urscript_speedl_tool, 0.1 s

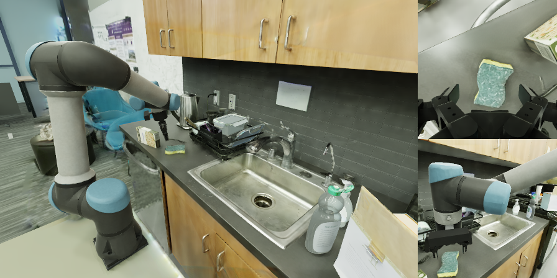R -237 462 1069, 17 98 5, -27 0 96, 85. Camera 695, 0 41 91, 100 0 0

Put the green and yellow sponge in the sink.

speedl(in_tool([0.000, 0.000, 0.000, 0.00, 0.00, 0.00]), a=5)
rq_move(0)
